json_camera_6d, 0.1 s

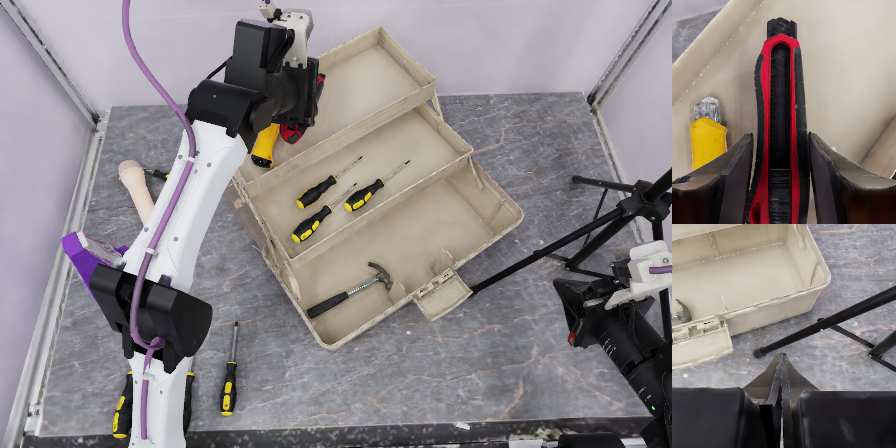R 303 79 623, -25 -67 69, 96 -25 11, 0. L -56 -196 772, 31 -38 87, 95 21 -24, 36. Camera 842, -1 -45 -89
{"right": {"position": [0.303, 0.079, 0.623], "rotation": [-0.099, -0.696, -0.711, 0.963, -0.246, 0.107], "gripper": 0.000}, "left": {"position": [-0.056, -0.196, 0.772], "rotation": [0.089, -0.901, -0.426, 0.947, 0.208, -0.243], "gripper": 0.036}}

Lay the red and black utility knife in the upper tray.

{"right": {"position": [0.302, 0.079, 0.624], "rotation": [-0.100, -0.696, -0.711, 0.963, -0.247, 0.107], "gripper": 0.000}, "left": {"position": [-0.048, -0.203, 0.777], "rotation": [0.101, -0.885, -0.454, 0.932, 0.244, -0.267], "gripper": 0.000}}
